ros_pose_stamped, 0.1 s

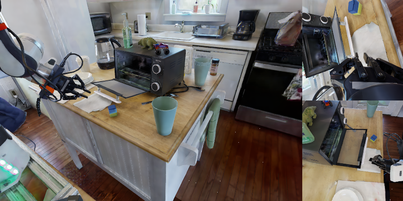R 386 68 51, 61 -41 -67, -62 27 -74, 25. Camera 12 -551 413, 71 46 -54, 52 -85 -4
pose: {position: {x: 0.3862, y: 0.0682, z: 0.0515}, orientation: {x: -0.477, y: 0.780, z: -0.368, w: 0.169}}
gripper: {position: 0.0249}

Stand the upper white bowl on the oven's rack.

pose: {position: {x: 0.3728, y: 0.1263, z: 0.0743}, orientation: {x: -0.262, y: 0.906, z: -0.296, w: 0.154}}
gripper: {position: 0.0305}
